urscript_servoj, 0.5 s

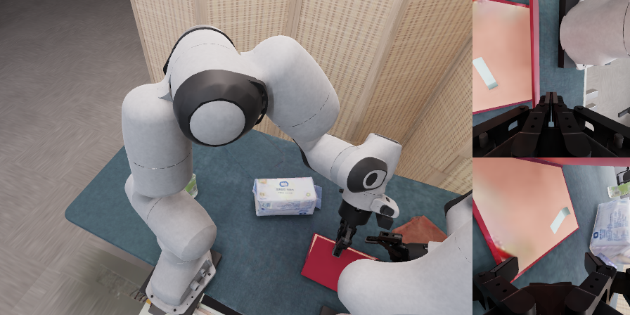R joints -17 19 -13 -153 55 118 69, 273 -261 42, -3 81 -59, 29 57 77, 85. L joints -20 8 -35 -136 -26 121 7, 175 -144 155, -52 -2 -85, -85 0 52, 1. Camera -196 -14 892, 57 28 -77, 44 -90 0
servoj([-0.3047, 0.3288, -0.2275, -2.6746, 0.9625, 2.0604, 1.2017]) # right
rq_move(1) # right
servoj([-0.3411, 0.1366, -0.6055, -2.3730, -0.4463, 2.1180, 0.1258]) # left
rq_move(251) # left

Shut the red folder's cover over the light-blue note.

servoj([-0.3421, 0.3150, -0.2924, -2.6164, 0.8500, 1.9909, 1.2365]) # right
servoj([-0.3571, 0.4833, -0.5057, -2.1156, -0.2690, 2.1059, 0.1126]) # left
rq_move(253) # left
